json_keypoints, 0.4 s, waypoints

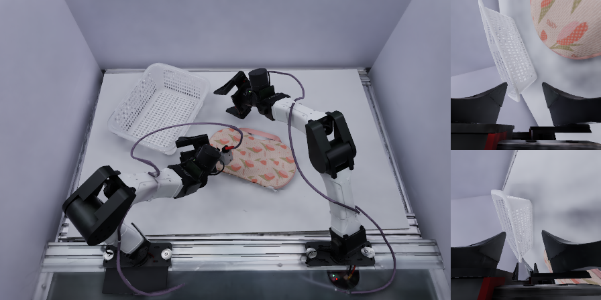R 518 43 110, 60 60 -53, -25 -48 -84, 87. L 321 167 93, 85 7 -53, -50 -21 -84, 86. Camera -167 42 954, 49 0 -87, -1 -100 0
{"right": {"points": [445.7, -29.6, 173.6, 531.2, 68.4, 155.2, 504.1, 17.2, 65.7]}, "left": {"points": [218.9, 158.4, 156.4, 293.9, 156.0, 48.6, 347.3, 178.5, 138.0]}}

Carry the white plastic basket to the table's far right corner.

{"right": {"points": [454.6, -6.6, 175.0, 535.9, 95.7, 161.4, 512.1, 46.6, 69.5]}, "left": {"points": [234.2, 133.4, 156.6, 330.2, 134.3, 66.9, 357.9, 177.5, 160.4]}}
